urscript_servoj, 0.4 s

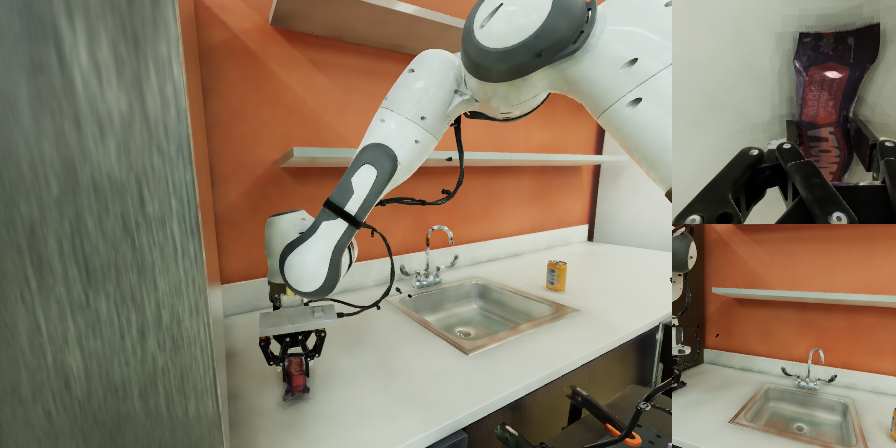R joints 21 34 16 -114 -18 147 57, 477 371 15, 0 0 -100, 15 99 0, 41. Camera -51 478 407, 92 -37 -14, -38 -92 -4
servoj([0.3672, 0.5980, 0.2878, -1.9982, -0.3160, 2.5583, 0.9894])
rq_move(131)

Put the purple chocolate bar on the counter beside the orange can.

servoj([0.3658, 0.5885, 0.2911, -2.0035, -0.3126, 2.5539, 0.9978])
rq_move(254)
